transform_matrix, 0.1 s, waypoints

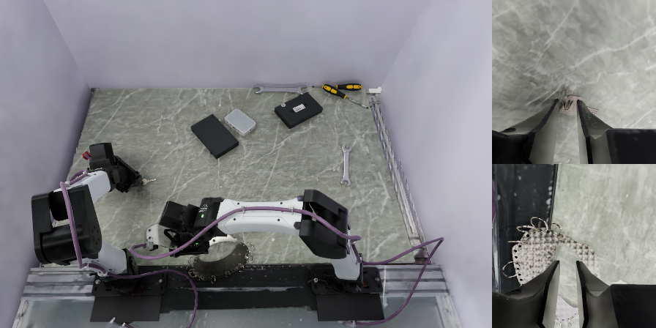R 77 126 68, -8 39 -92, 98 19 -1, 17. L 321 337 24, 56 2 -83, 64 -64 42, 19. Camera -175 7 957, 51 -3 -86, -1 -100 3
right matrix: -0.167 0.983 -0.083 0.077 0.901 0.186 0.392 0.126 0.401 -0.009 -0.916 0.068; gripper: 0.017
left matrix: 0.522 0.644 0.559 0.321 0.770 -0.637 0.016 0.337 0.366 0.423 -0.829 0.024; gripper: 0.019

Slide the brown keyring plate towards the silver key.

right matrix: -0.170 0.982 -0.084 0.077 0.900 0.189 0.392 0.125 0.401 -0.009 -0.916 0.068; gripper: 0.018
left matrix: 0.524 0.633 0.570 0.323 0.763 -0.646 0.015 0.336 0.378 0.427 -0.822 0.026; gripper: 0.020
